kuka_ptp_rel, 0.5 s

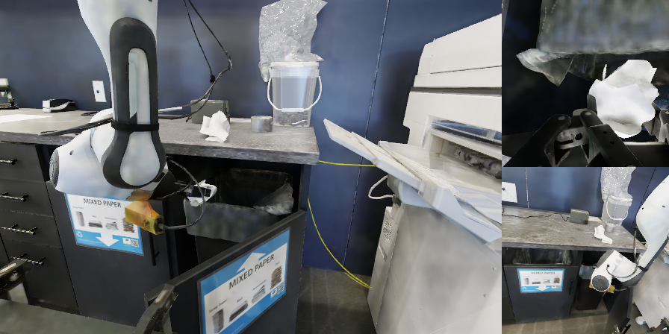R joints -5 46 20 -126 -137 112 154, 611 39 -126, 80 -44 -42, 43 90 -11, 45. Camera 13 -235 162, 93 20 -31, 22 -98 2

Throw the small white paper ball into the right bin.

PTP_REL {A1 -4.37, A2 7.15, A3 1.86, A4 12.06, A5 -6.36, A6 1.86, A7 -1.71}
GRIP(7.4)
